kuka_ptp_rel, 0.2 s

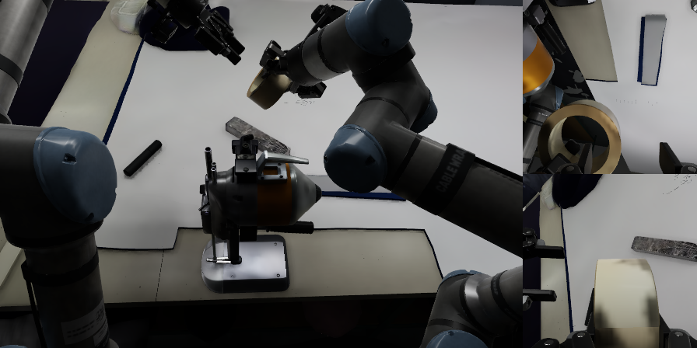R joints -36 -78 -100 -50 73 72, 491 -76 479, 62 35 -71, -21 -80 -57, 49. L joints -96 -116 -44 -122 41 -86, 581 4 484, -23 -73 -64, 97 -15 -18, 62. Camera -120 -1 896, 65 -6 -76, -4 -100 5

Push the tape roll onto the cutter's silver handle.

R: PTP_REL {A1 4.46, A2 5.11, A3 0.15, A4 -13.94, A5 -5.19, A6 -3.10}
R: GRIP(9.0)
L: PTP_REL {A1 0.31, A2 1.25, A3 -1.44, A4 0.06, A5 0.09, A6 0.45}
L: GRIP(87.5)
